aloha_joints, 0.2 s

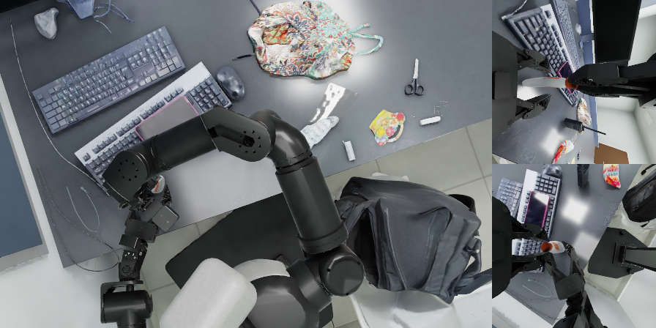R joints 73 -165 -65 -93 -1 -24 67, 390 20 154, 1 -1 -100, -17 99 -1, 25. L joints 14 33 -22 -118 15 13 -19, 389 18 75, 59 -75 -28, -79 -62 0, 55. Camera 242 -190 1432, 3 -2 -100, -62 -79 0
[0.249, 0.568, -0.388, -2.061, 0.268, 0.225, -0.335, 0.59, 1.267, -2.883, -1.132, -1.628, -0.012, -0.421, 1.162, 0.27]

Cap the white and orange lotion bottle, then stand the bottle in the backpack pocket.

[0.269, 0.589, -0.368, -2.088, 0.284, 0.229, -0.335, 0.64, 1.273, -2.871, -1.159, -1.632, -0.014, -0.428, 1.191, 0.00]
